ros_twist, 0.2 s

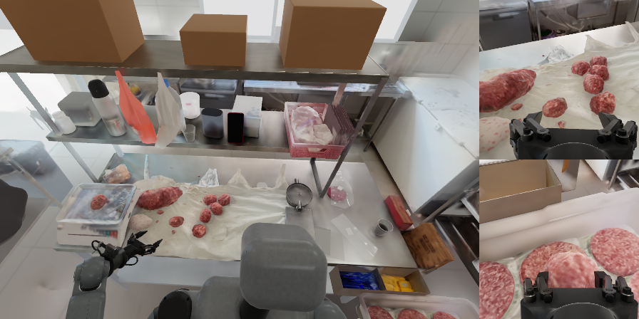R 21 -815 -39, 54 -24 -80, -34 -94 5, 64. L 303 439 193, 76 -33 -56, -40 -92 -1, 89. Camera -116 35 1145, 70 2 -72, 5 -100 1

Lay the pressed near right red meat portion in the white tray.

right_twist: {linear: {x: 0.028, y: -0.002, z: -0.045}, angular: {x: 0.00, y: 0.00, z: 0.00}}
right_gripper: {position: 0.050}
left_twist: {linear: {x: 0.000, y: 0.000, z: 0.000}, angular: {x: 0.00, y: 0.00, z: 0.00}}
left_gripper: {position: 0.089}
